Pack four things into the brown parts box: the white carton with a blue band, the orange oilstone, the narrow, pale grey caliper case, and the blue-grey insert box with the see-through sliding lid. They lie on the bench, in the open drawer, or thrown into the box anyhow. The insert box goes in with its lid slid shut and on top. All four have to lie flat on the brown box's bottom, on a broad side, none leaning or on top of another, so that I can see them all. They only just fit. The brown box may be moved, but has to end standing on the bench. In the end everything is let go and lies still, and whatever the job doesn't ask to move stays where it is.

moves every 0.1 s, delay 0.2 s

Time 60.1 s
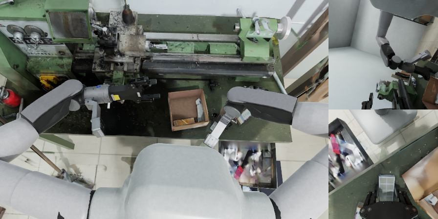C571 R558740312500600499419501559041e619631279 L494663321599486506515593465054e386642260

R500457503502499516490
R500456504502499516490
R500457504503498516490
R500457504503498517490
R500474503502499510490
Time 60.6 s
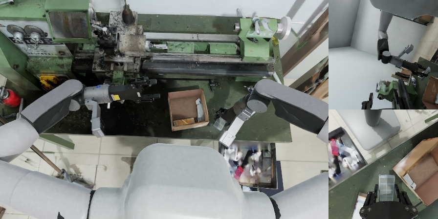C571 R557722312477597500419480555041e629629264 L494663321599486506515593465054e386642260

R502490504501501503490
R501498501
R501499502
hold
hold
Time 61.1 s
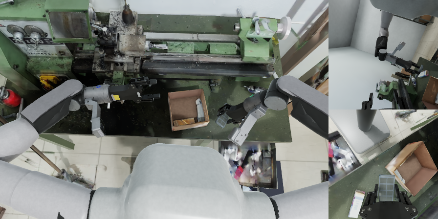C571 R557713312465594502421470553041e632630255 L494663321599486506515593465054e386642260

hold
R494497501501499502490e500500501
R479492504502497508490e499502504
R458484505503495516490e498505508
R442474505504493523490e496508512
R431462502504491529490e495510514
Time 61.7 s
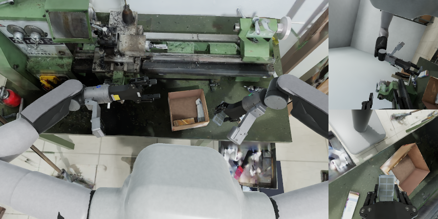C571 R550710314457590503422462550041e632631256 L494663321599486506515593465054e386642260

R427450499502491533490e494513516
R430441496501492535490e494516516
R439434494500493536490e494518514
R453432492499494534490e494518511
R467438494498496530490e495516509
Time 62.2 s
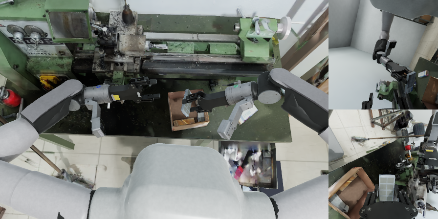C571 R516684316415553500451421536041e630637262 L494663321599486506515593465054e386642260

R479451496497497523490e496514507
R490471497498498514490e497509504
R496489499499499506490e499504502
hold
hold
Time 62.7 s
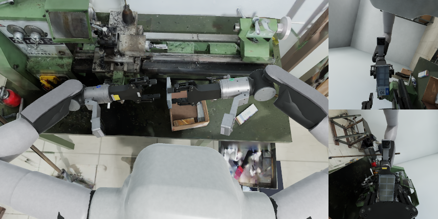C571 R503659314401515494484408535041e628643266 L494663321599486506515593465054e386642260

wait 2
L508500501
L514499501
L516498499
L511498499
L509498500
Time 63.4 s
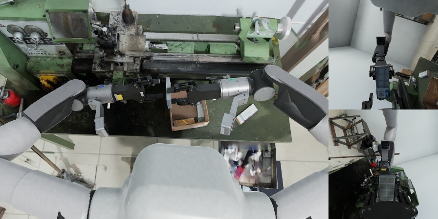C571 R503659314401514494485408535041e628643266 L497663322599486506515592465054e386643262

L509499501
L508499501
L507498500
L506498500
L507498500
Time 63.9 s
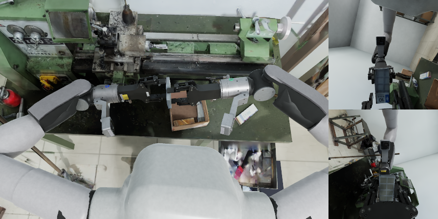C571 R503659314401514494485408535041e628643266 L501662322599486506515592465054e387643264

L507499501
L505499500
L502499500500501500473
L501499500500500500473
L500499501501500500482
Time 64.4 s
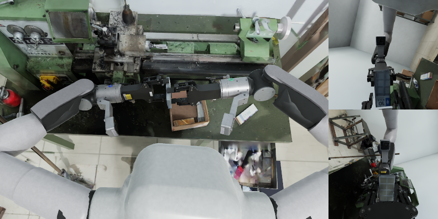C571 R503659314401514494485408535041e628643266 L504662321599486506515592465050e388643265

L500500501501500500488
L500500501501500500488
L500500501500500500488
hold
hold
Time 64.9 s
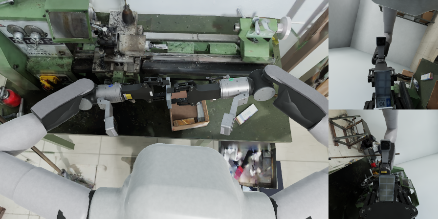C571 R503659314401514494485408535041e628643266 L504662322599486505515592465040e388643266

hold
hold
R500499500500500500516
R500500500500500500516
R500500500500500500512
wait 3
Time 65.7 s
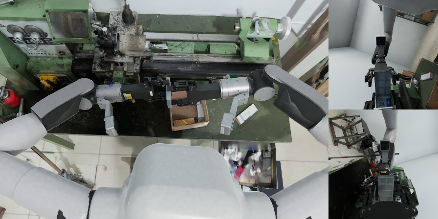C571 R503659314401514494485408535055e628643266 L504662322599486506515593465040e388643266

hold
R504499498
R508498496
R510497496
R509497497
R507497498
R507497498
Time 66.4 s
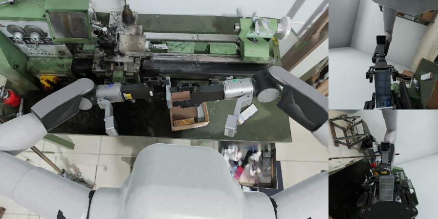C571 R505658313401514494485408535055e629642263 L504662322599486506515592465041e388643266

R506497498
R506497498
R505498498
R504498498
R504498499
